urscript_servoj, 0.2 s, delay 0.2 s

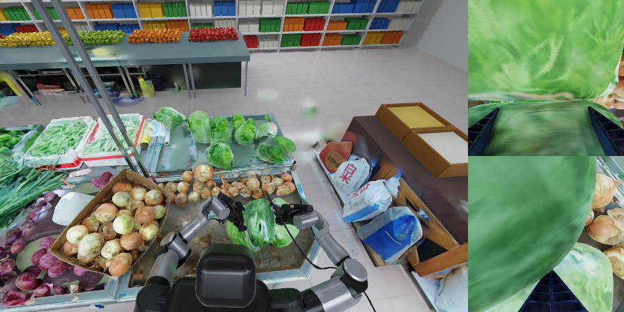R joints -42 -75 37 -93 -90 44 -136, 511 -275 204, 52 44 -73, 83 -48 30, 0. L joints -65 17 -34 -70 60 73 -54, 473 -106 184, 17 -50 -85, 98 14 11, 103. Camera -65 -49 1292, 69 2 -72, 2 -100 0
servoj([-0.7293, -1.3019, 0.6463, -1.6273, -1.5720, 0.7603, -2.3758]) # right
rq_move(255) # right
servoj([-1.1374, 0.2951, -0.5989, -1.2283, 1.0418, 1.2736, -0.9351]) # left
rq_move(0) # left

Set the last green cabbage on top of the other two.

servoj([-0.7198, -1.2774, 0.6470, -1.6380, -1.5880, 0.7495, -2.3894]) # right
servoj([-1.1421, 0.3002, -0.6301, -1.2395, 1.0738, 1.2280, -0.9428]) # left
